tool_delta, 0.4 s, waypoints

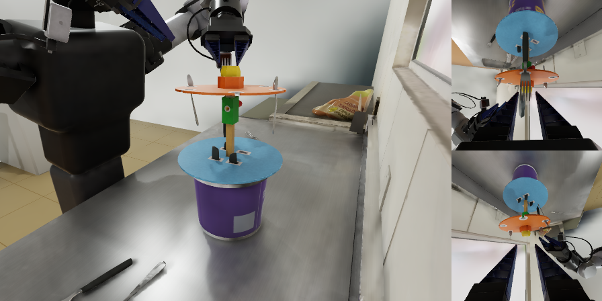R -100 9 465, 60 71 37, -55 2 84, 40. L 6 65 630, 3 57 -82, 100 1 5, 39. Camera 424, 0 41 91, 100 0 0

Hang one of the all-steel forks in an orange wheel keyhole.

R500500500500500500501 L495499486500501500501
